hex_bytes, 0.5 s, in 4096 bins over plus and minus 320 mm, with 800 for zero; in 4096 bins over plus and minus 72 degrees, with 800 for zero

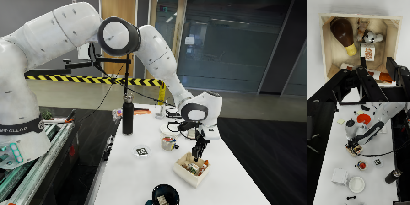R 277 523 593, 3 100 2, 67 -3 74, 38. Camera 615, 4 38 92, 99 -10 0

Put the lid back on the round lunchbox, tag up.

B6C78976578A789477916
